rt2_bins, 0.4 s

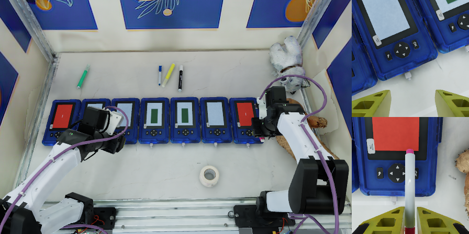R 279 -316 94, 26 0 -97, 1 -100 0, 10. L 251 213 113, 45 -19 -87, -39 -92 0, 42. Camera -159 -6 970, 50 0 -87, -1 -100 -1

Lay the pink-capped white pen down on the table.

0 127 123 117 124 127 125 255 128 128 128 128 128 128 141
